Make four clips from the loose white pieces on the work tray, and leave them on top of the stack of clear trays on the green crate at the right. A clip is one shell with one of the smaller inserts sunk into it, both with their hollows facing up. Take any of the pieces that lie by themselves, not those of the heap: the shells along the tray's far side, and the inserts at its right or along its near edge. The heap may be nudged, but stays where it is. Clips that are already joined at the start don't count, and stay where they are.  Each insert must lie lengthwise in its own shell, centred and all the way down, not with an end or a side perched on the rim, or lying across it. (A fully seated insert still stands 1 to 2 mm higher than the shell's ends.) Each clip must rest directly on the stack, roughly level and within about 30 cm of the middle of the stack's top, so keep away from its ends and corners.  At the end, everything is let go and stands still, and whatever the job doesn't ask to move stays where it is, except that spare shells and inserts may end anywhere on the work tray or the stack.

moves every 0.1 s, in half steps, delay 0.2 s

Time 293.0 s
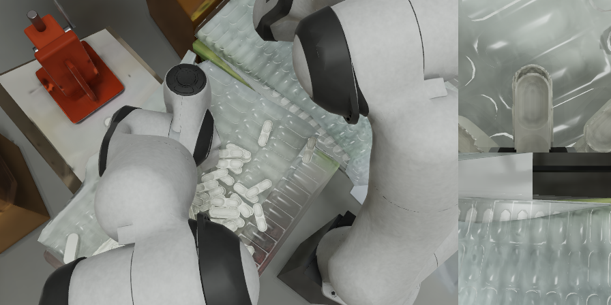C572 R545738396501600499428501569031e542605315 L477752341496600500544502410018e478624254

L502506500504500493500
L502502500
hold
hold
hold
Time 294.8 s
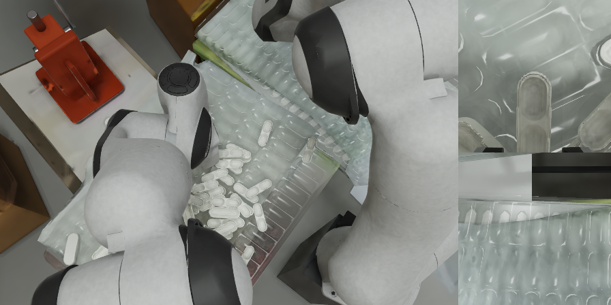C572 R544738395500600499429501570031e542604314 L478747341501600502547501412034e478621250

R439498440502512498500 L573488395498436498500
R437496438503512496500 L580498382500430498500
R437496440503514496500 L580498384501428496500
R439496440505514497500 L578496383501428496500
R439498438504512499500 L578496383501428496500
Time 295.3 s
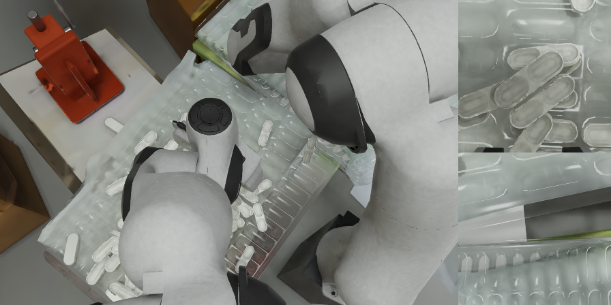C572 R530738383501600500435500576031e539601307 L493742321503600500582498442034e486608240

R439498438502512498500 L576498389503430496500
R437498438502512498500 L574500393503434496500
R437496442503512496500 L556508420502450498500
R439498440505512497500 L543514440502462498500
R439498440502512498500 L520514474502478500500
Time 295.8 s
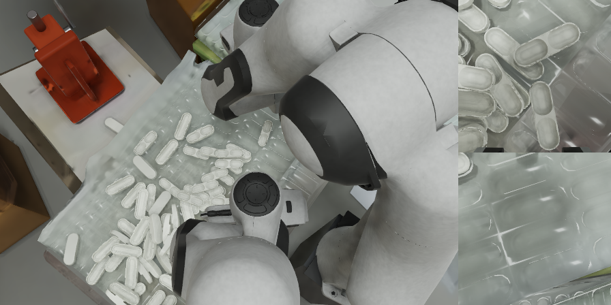C572 R512738366503600502445500584031e536599298 L514743289505600503599494509034e499599228

R439500440502512498500 L509512488502492500500
R446510448502512498500 L500506502
R455522454502510498500
R473526472502506498500
R483524484
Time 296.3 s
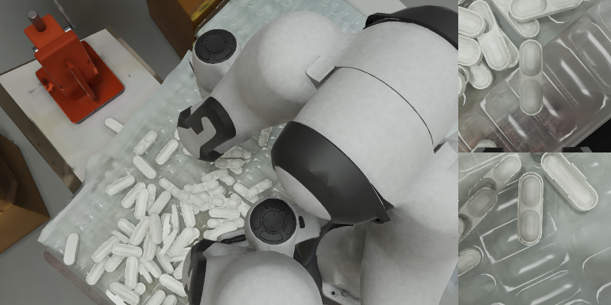C572 R496739351505600504455499589031e532598292 L518745283505600505597494523034e502599227

R493510496
R496504499
hold
Re509498508
Re507498506
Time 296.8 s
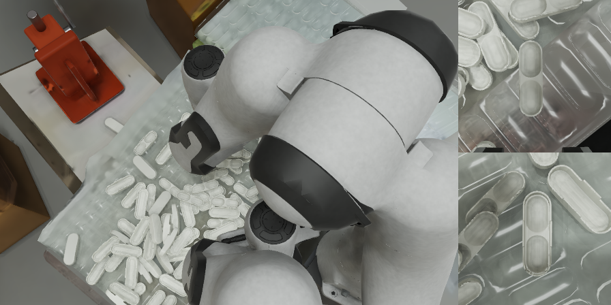C572 R493743348505600504456499590031e527601291 L518745283505600505597494523034e502599227

hold
R500496498
R501498496
hold
hold
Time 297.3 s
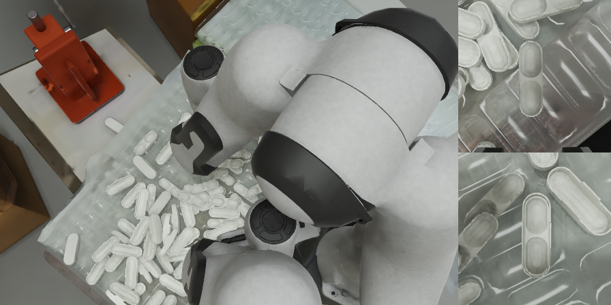C572 R493743348505600504456498590031e527600292 L518745283505600505597494523034e502599227

hold
hold
R489504496
R479510492
R459526483499502496500
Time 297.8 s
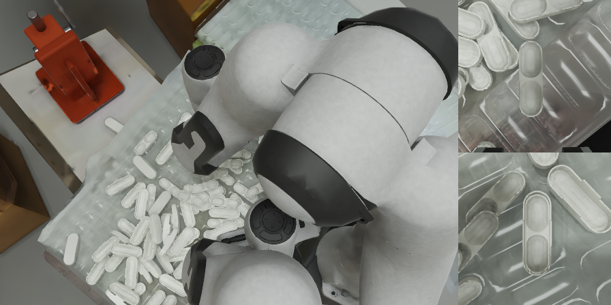C572 R493743348505600504456498590031e527601292 L518745283505600505597494523034e502599227

R445542480499502494500
R452546484
R473542492
R499528504
R499522504
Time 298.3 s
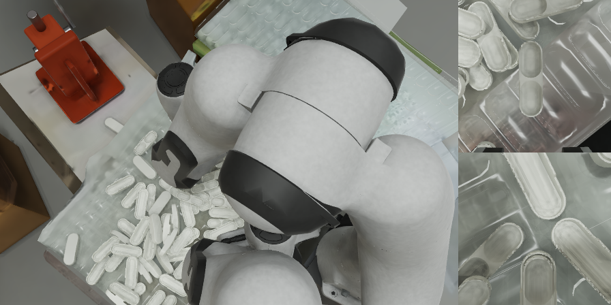C572 R483751343508600504457500590031e518606292 L518745283505600505597494523034e502599227

R498514502500500500484
R498508502500500500484
R500502502500500500493
R500502502500500500494
R500502502500500500494
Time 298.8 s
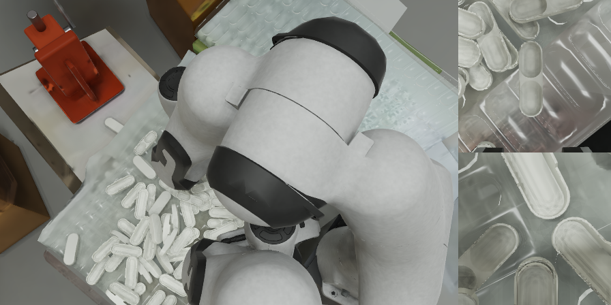C572 R483754344508600504457500590023e515608294 L518745283505600505597494523034e502599227

R500502502500500500504
R500496502
R500488500
R510464512 L499502506
R518442522500496500500 L498506512
R547444559498490502500 L492520527
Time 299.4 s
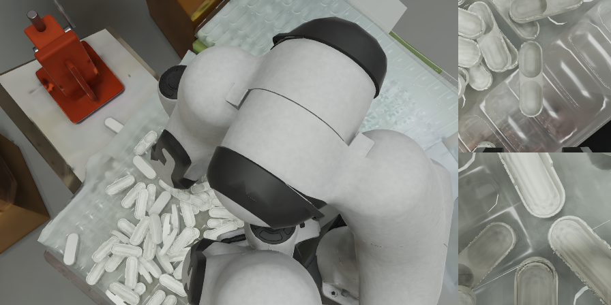C572 R483754344508600504457500590023e516608294 L518745283505600505597494523034e502599227

R566462583498486502500 L490530537498498500500
R584486607498484502500 L493538533
R579494609500482502500 L498536520
R575502610498484502500 L501526506
R577508610498484502500 L502518500
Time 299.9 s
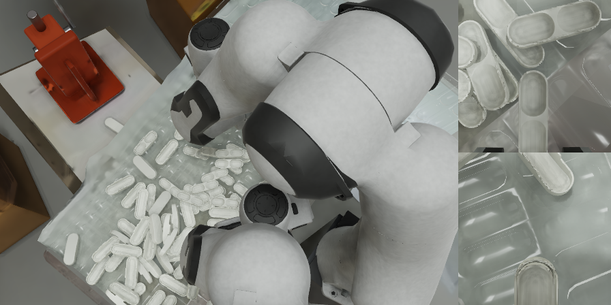C572 R498743364506600504447500585023e527604300 L517752290505600504597494524034e502604236

R577526612497482504500e525534583 L502508500500500500479
R575542610497482504500e529546594 L502504500500500500479
R575574610497484504500 L500500502500500500493
R569590609498484502500
R551594586498488502500 L500500500500500500495
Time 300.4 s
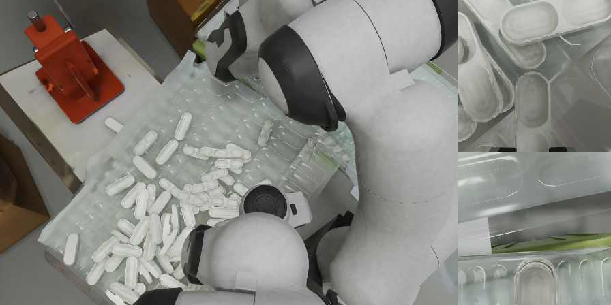C572 R519749393503600503435500576023e534612319 L517755290505600505597494524018e502607240

R541586568500490502500 L500500500500500500495
R517556536500494502500 L500492500500500500505
R505540517 L500484500
R497516504 L495454505498502500500
R498506502 L490430510496506499500
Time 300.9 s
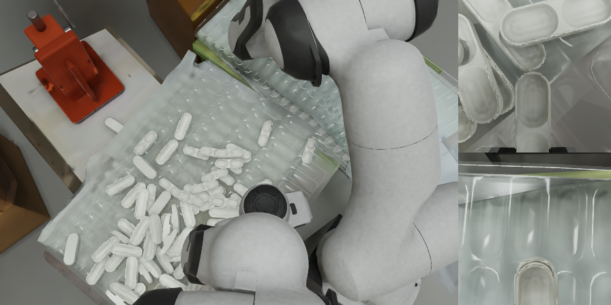C572 R531769409502600501428501570023e538630338 L517755291505600505597494524018e502607240

L465424542490516500500
L445436566486524499500
L427468597480532500500
L423486606480536500500
L421502612477538501500
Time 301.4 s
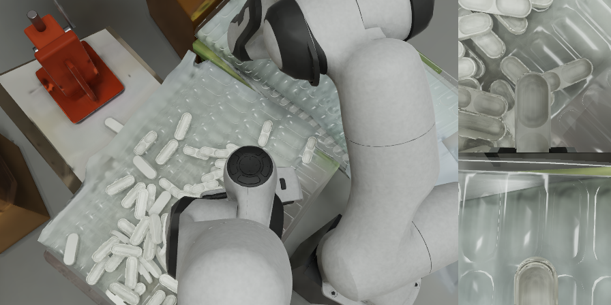C572 R531772410502600501428501570023e537632339 L508739301505600497599495510018e496601231

L419502614479538504500
L418498609478536506500
L423498606480534506500
L439508585485528505500
L453514568489522506500
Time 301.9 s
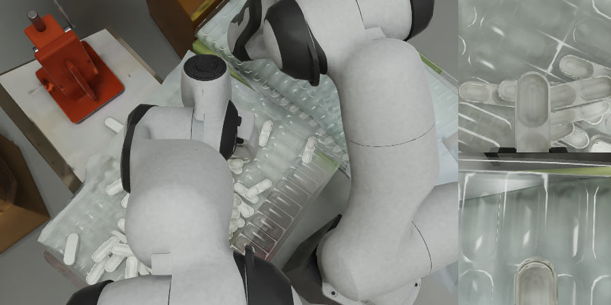C572 R531771410502600501428501570023e537632339 L487739329498598478597497477018e488614246

L478518534493514503500
L490514518496506501500
L499506504
hold
hold
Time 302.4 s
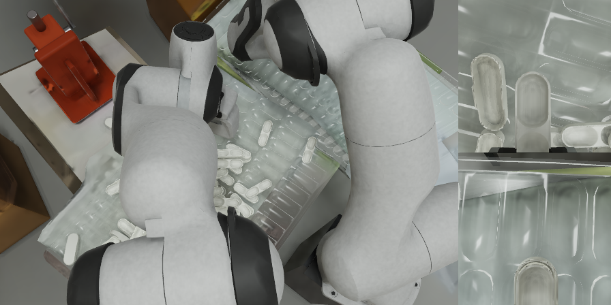C572 R531771410502600501428501570023e537632339 L478743340492596472593497464018e485626256

hold
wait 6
R500502500 L498502502
R500504500 L494504501
R500514500 L478510506502498498500
R500524500 L469514510505498497500
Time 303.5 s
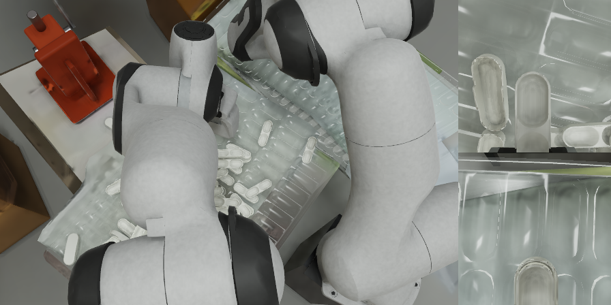C572 R531771410502600501428501570023e537632339 L478743341492595471593497464018e485626256

R500530502 L465520511505500495500
R499530504 L469520510505500497500
R499520504 L484518509
R499514504 L491516506
R497506504 L497514504
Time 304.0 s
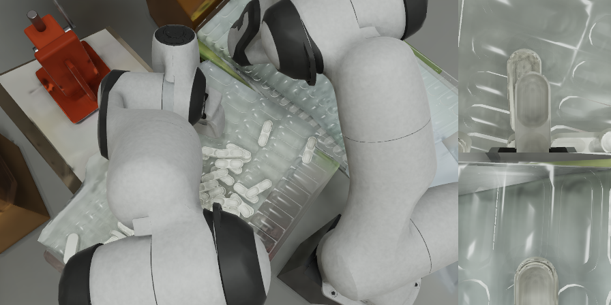C572 R531777409503600501428501570023e537635341 L470746342494596474593497464018e482628257

R497504504 L499514506
R498504502500500502514 L501512506502500498500
R500504502500500502511 L503512507504500499500
R500502502500500500508 L501514504516500493500
L502516500524498491500
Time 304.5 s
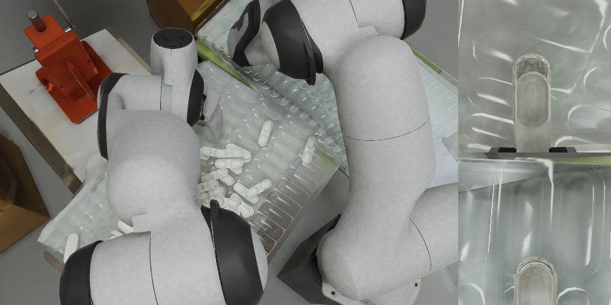C572 R531778410502600501428501570025e537636341 L470749343494597475593496464018e481630258

L499514496527498487500
L501510496525500489500
L505508503520500492500
L504508503515500495500
L505504503511500494500
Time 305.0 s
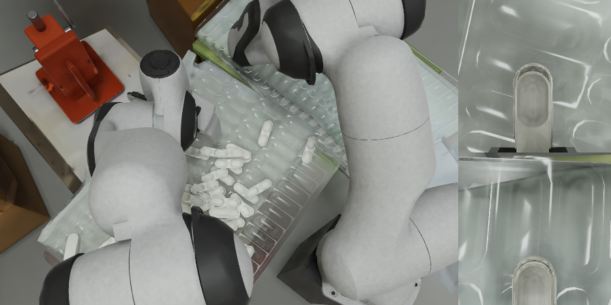C572 R531778410502600501428501570032e537637342 L470752344501600493593496464018e477628255

L503502505509500496500
L502502502507500497500
hold
hold
hold
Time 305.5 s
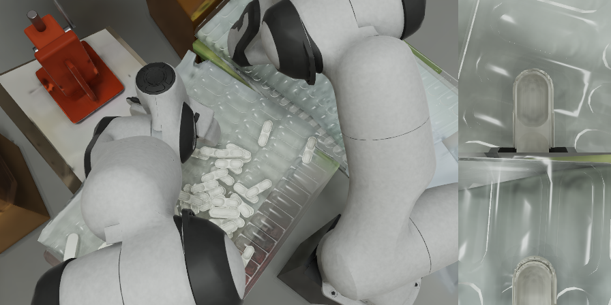C572 R531778410502600501428501570032e537637342 L470754344504600502593497464018e475627254

hold
hold
hold
hold
R500492500 L500500500500500500515
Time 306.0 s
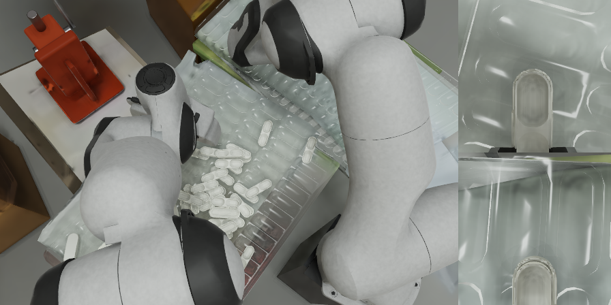C572 R531778410502600501428501570032e537637342 L471753344505600503593497464018e475627254

R500484500 L500498500500500500515
R500450498 L500496500500500500512
R501420496 L500496500
R488390481500496500500 L500478498
R474382468500494500500 L501458496
R450394445500490498500 L510444470
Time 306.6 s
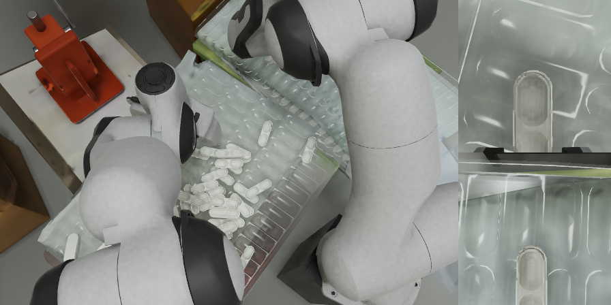C572 R530766410502600502428500569032e537628336 L471753345505600503593497464034e476626253

R436408433501486496500 L522448443496502499500
R428442426501486496500 L539472402496506501500
R430466426501486496500 L547488383497508504500
R432490426501486496500 L550498368497508504500
R427496428502486498500 L550500368497506504500
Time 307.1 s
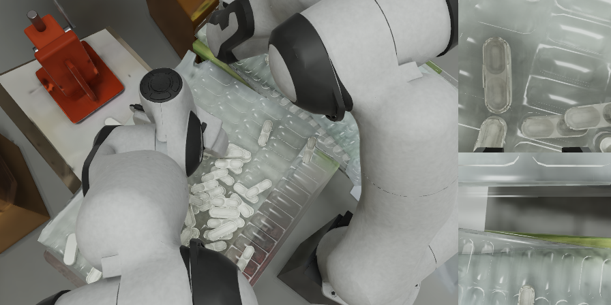C572 R517744398503600502421501562032e536610319 L475742334504600501592496462034e478615245

R427498428502486498500e488486469 L549496371497506504500
R429498428502484498500 L551498372497506505500
R429498430502484498500 L551498372497508505500
R425500427502486498500 L551498372497508505500
R427500429502486498500 L549498375497506504500
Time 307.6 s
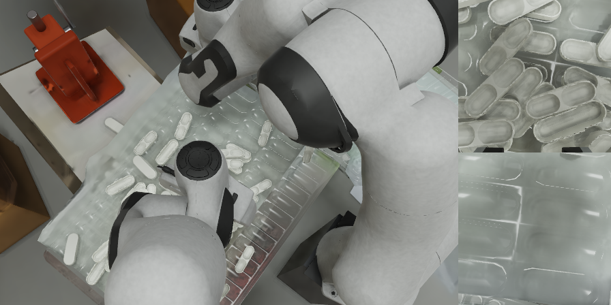C572 R496743377505600504413503549032e531606310 L489742297501600496589498454034e487601229

R432498435502486498500 L546500379497506504500
R449498450502490498500 L537506410498504502500
R461498461502494498500 L528514432500504502500
R484498480 L514516470
R493498492 L507514487
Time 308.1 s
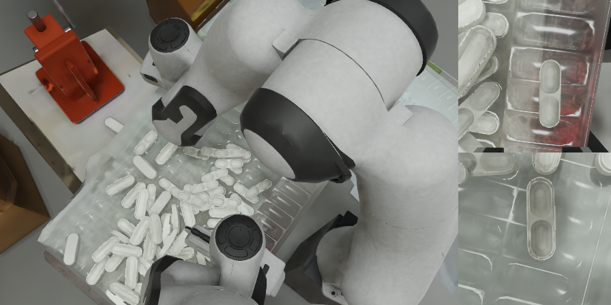C572 R478743361506600506408504538032e526605303 L501743267497600493586499449034e495594216

L500508502
L502502502
hold
hold
hold
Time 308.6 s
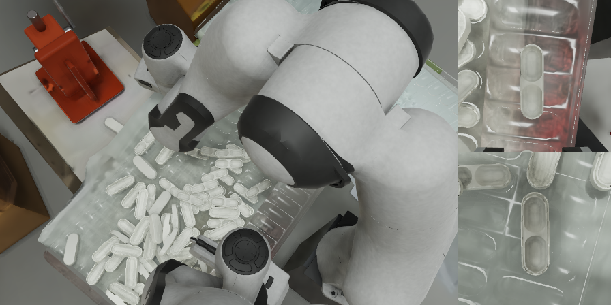C572 R476743359507600506408504538032e525605302 L502745264497600494585499448034e495595218

hold
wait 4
R498506491 L500500502
R494510480 L501500504
R484528460500498500500 L506504511507500495500
R476542448 L509508516512500492500
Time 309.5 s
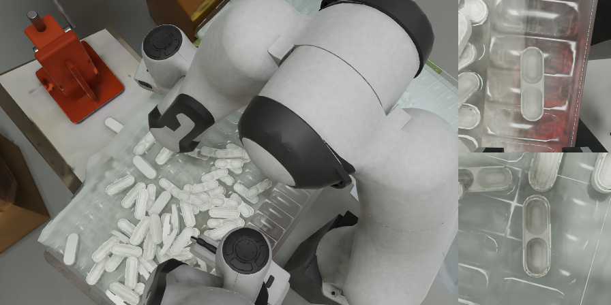C572 R476743359507600506407504538032e525605302 L502745264497600494586499448034e495595218

R482550459502500498500 L511526515512500492500
R490546481 L510538512509500494500
R500532502 L509544514507500495500
R499524506 L504544509
R499512504500500500484 L502534502
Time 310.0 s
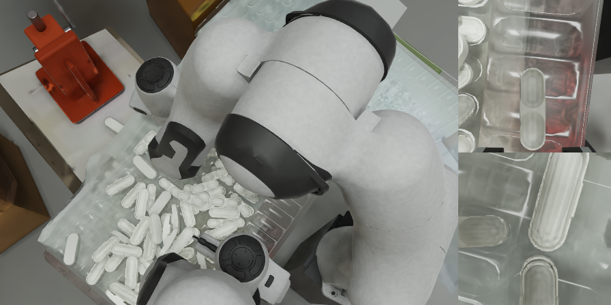C572 R473752349508599507407505537032e518609301 L504748267501600501586500448034e494598225

R498506502500500500484 L502524502
R498502502500500500493 L500512502500500498479
R498502502500500500494 L498506500500500498479
R498502502500500500494 L500504498500500498493
R498502502500500500504
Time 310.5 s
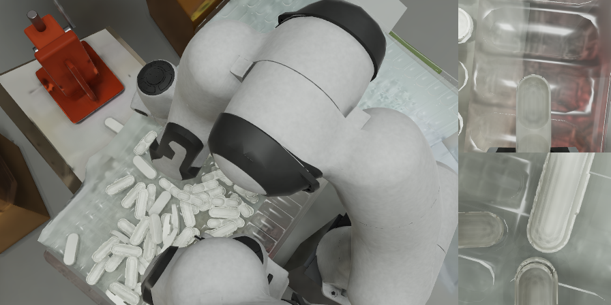C572 R473754349508599507407505537023e516611302 L504756269502600503586500448019e498604236

R500496502
R500488502
R514462511500504502500 L502494498500500500506
R527442518 L502486498
R565444542498510502500 L497454505
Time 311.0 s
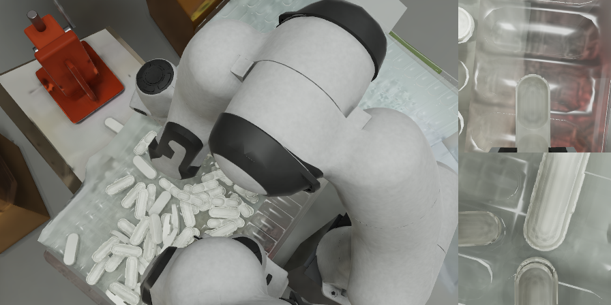C572 R473753350508599507407505537023e518610302 L504756269503600503586499448017e497604235

R588462559498514502500 L487428514498500502500
R608486580497516504500 L458418544492502507500
R610494580499516504500 L445428568486504507500e483468425
R608500578499516504500 L431448606482506508500e473496482
R606500577499516504500 L412462629479508512500e458516524
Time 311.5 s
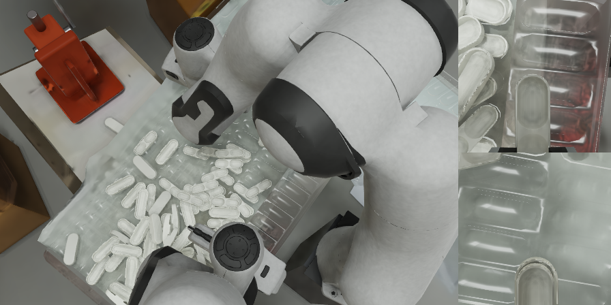C572 R493743364507600505412504548023e530604304 L501745273501600501585500448018e490597223

R607518582497518505500 L412488629479506512500
R607536584497518505500 L427508613480506510500
R603570583499516504500 L425504613481506512500
R599586582501516504500 L420496618483506515500
R583596571499514504500e538578600 L432508600485506511500
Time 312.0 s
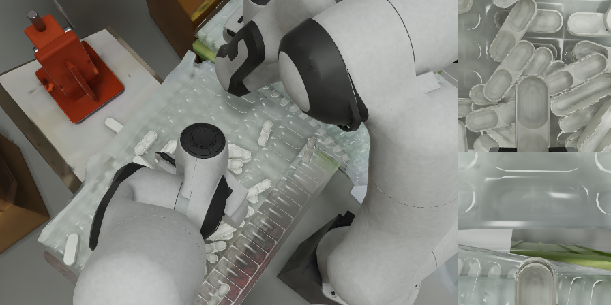C572 R522748385504600502421502561023e539608317 L481739303491598485582499443018e480603231

R571592562499512504500e545578587 L444518582488504510500
R541570539499506504500 L465524548492502507500
R518554520 L480522528495502505500
R497526505 L494514507
R497510504 L493506503
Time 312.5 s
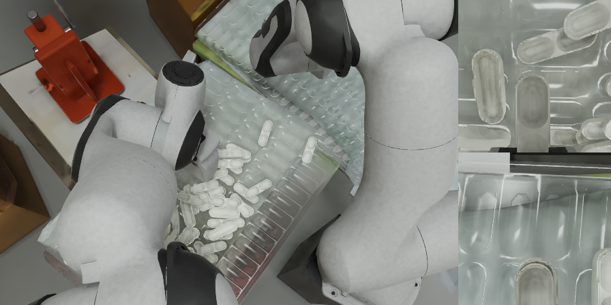C572 R541770400502600501428501569023e547625338 L467743323482595475580499440018e474616245

L496498501
L498498502
hold
L496498501
hold
hold
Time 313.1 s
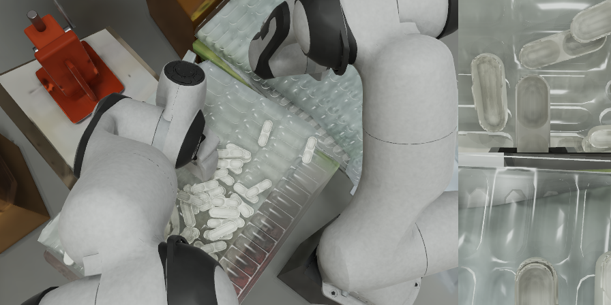C572 R541773400502600501427501569023e547628339 L467744324482595475580499440018e474618246

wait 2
R500502500 L498500502
R502504500 L495502503
R502512500 L483508513
R500518500500502500500 L474512519500500498500
R500520500 L471516522
R500516500 L474516519502500498500
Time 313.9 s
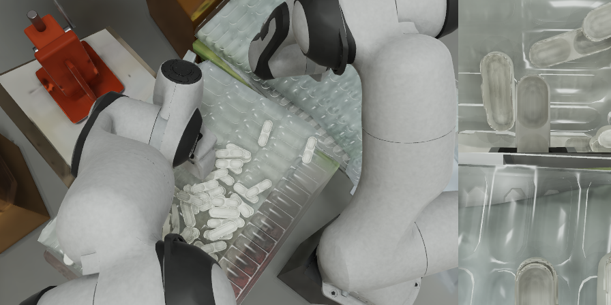C572 R541774400502600501428501569023e547629340 L464745325482595475580500440018e473619247

R500508500 L485514511
L492512507
R500500500502500500514 L499512504
R500498500500500500511 L501512504
R500500498500500500508 L501512504502500498500
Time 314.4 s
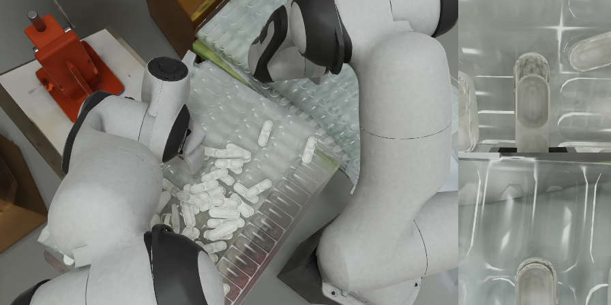C572 R541777400502600501428500569024e546631341 L460748328482595476580499440018e470623249

L503512505503500496500
L502512502512500490500
L500514500520500484500
L497512495525500481500
L499508494522500482500
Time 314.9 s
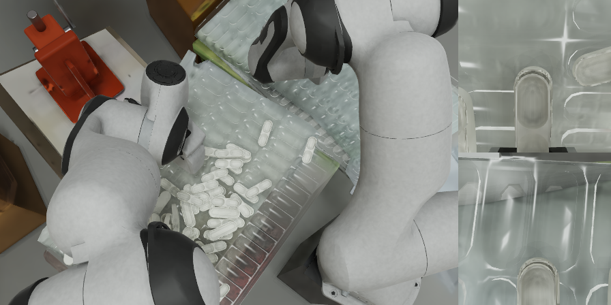C572 R541777400502600501428500569032e546631341 L460751330487597481580499440018e469624250

L506506499519500486500
L506506499517500487500
L504506501512500490500
L502504502509500494500
L505502503
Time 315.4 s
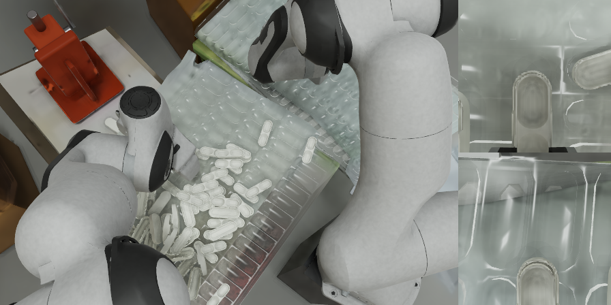C572 R541777400502600502428500569032e546631341 L460754330499600497580499440018e463624246

L505500503503500496500
hold
hold
hold
hold
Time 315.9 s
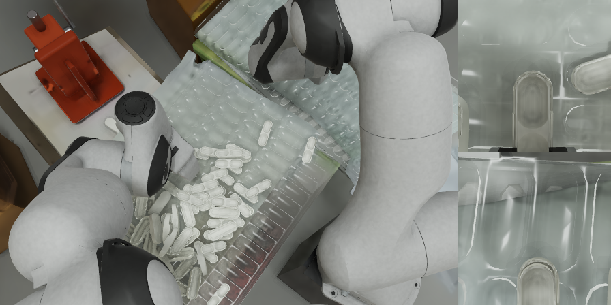C572 R541777400502600502428500569032e546631341 L461754330502600501580499441018e461624245

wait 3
R500492500
R500484500
R500450500 L500498500500500500515
R500424498 L500498500500500500515
R490392490 L500496500500500500512
R480384479 L500494500
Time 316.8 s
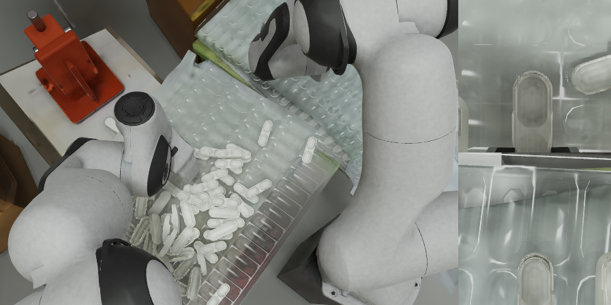C572 R541771400501600502428499569032e547626338 L461754330503600502580499440027e461624245

R459400463 L500474498
R451416453498498498500 L501454496
R441452449498496498500 L508440481500480500500
R441472449 L519444469500462500500
R443494451500498500500 L536468446500438500500
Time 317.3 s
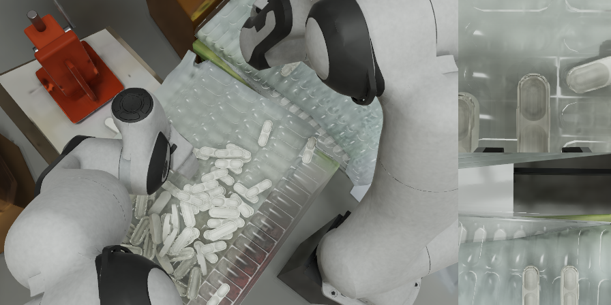C572 R531745393502600502427500568032e546608321 L461748330503600502582499443034e463620242

R445500452500496500500 L542484437502422500500
R442500453 L545496430502416502500
R440500453500498498500 L543498429504414503500
R439498450500496498500 L543498431504412503500
R441500451 L545498432504412503500
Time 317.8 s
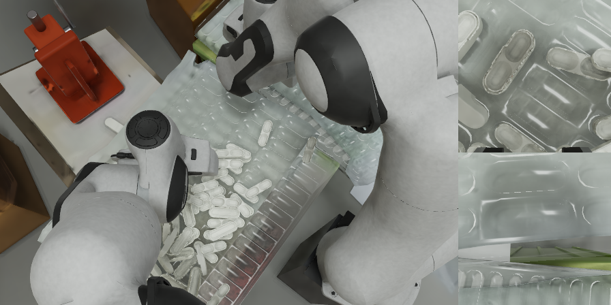C572 R518743381502600501425501566032e542604314 L469742318501600504600499496034e472609235

R442498453502498500500 L545498430502414502500
R442500453 L545496432502414502500
R439500450500496500500 L543498431502412502500
R441500451 L543498431502412502500
R440498453 L545498432501414504500
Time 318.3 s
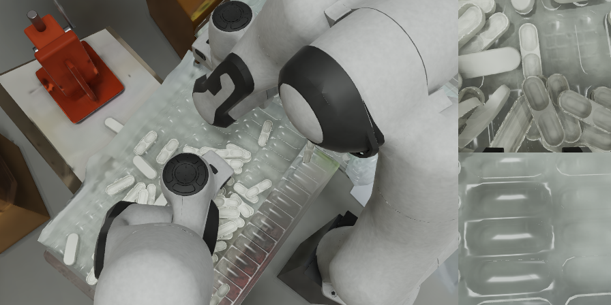C572 R502743368502600502423500564032e537603308 L480742300496600504570500571034e486601230

R441500451500498500500 L543496431501414504500
R439500450500496500500 L543498429501412504500
R440500453 L543498429499410504500
R442500455500498498500 L545498430499412504500
R440502455498496498500e483504492 L545498432499414504500
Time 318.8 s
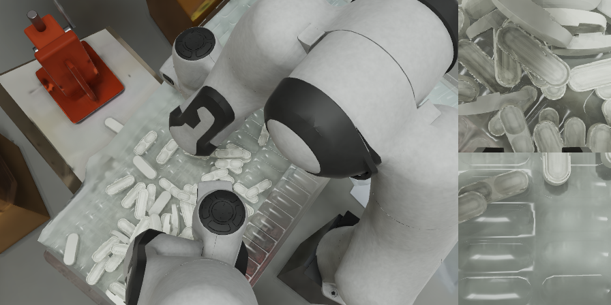C572 R486743355502600502421500562032e532602303 L491742282492600500496500600034e495596222

R449506463e484508499 L537504442500428502500
R457508471 L531510449498440502500
R475506484 L520514472500462500500
R482504488 L515514485500482500500
R494502499 L505510497500492500500
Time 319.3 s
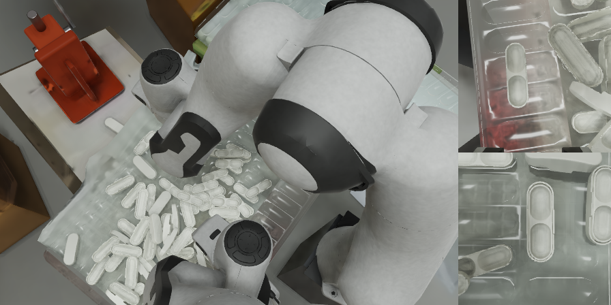C572 R472744344502600501420501560032e527603300 L501743266492599492428500570034e499594216

R498504502 L500506500
R500502502
R498502502
hold
hold
